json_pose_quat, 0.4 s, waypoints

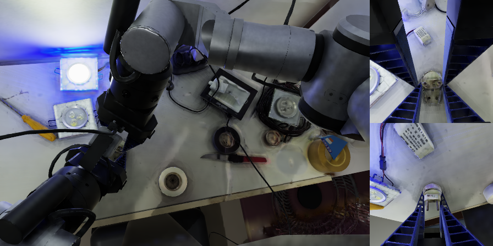R 233 40 48, -33 28 -90, -64 -77 -1, 36. L 224 44 14, 50 -44 -74, -67 -74 0, 36. Camera 135 6 623, 20 -20 -96, -17 -97 17
{"right": {"position": [0.233, 0.040, 0.048], "rotation": [0.079, -0.917, 0.329, 0.211], "gripper": 0.036}, "left": {"position": [0.224, 0.044, 0.014], "rotation": [0.126, 0.872, -0.334, 0.335], "gripper": 0.036}}

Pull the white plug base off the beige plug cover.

{"right": {"position": [0.230, 0.039, 0.042], "rotation": [0.078, -0.917, 0.330, 0.211], "gripper": 0.000}, "left": {"gripper": 0.000}}
